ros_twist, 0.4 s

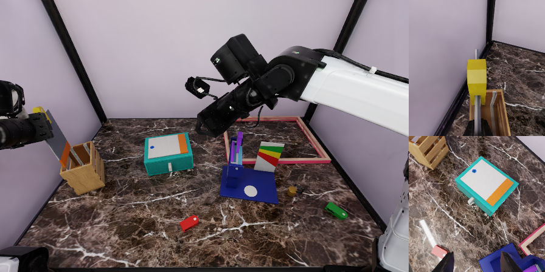R 287 3 298, 39 55 -74, 81 -58 -1, 45. L 294 456 287, 78 37 -51, 42 -91 -1, 5. Camera -89 1 581, 76 1 -65, 0 -100 -1

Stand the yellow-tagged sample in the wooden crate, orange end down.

right_twist: {linear: {x: 0.001, y: 0.001, z: 0.001}, angular: {x: 0.00, y: 0.00, z: 0.00}}
right_gripper: {position: 0.046}
left_twist: {linear: {x: -0.001, y: 0.000, z: -0.006}, angular: {x: 0.00, y: 0.01, z: 0.01}}
left_gripper: {position: 0.000}
